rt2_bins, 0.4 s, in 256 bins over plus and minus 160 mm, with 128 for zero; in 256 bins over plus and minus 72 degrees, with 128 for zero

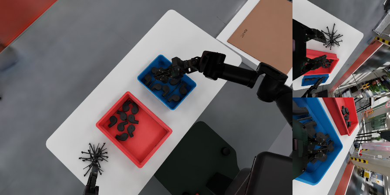R 617 -191 56, 57 60 -56, 73 -68 2, 4. L 517 385 166, 55 -39 -74, 21 -79 58, 54. Camera 401 112 1098, 16 -16 -97, -75 -66 -2

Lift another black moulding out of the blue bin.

0 128 129 176 128 128 128 255 128 128 128 128 128 128 110
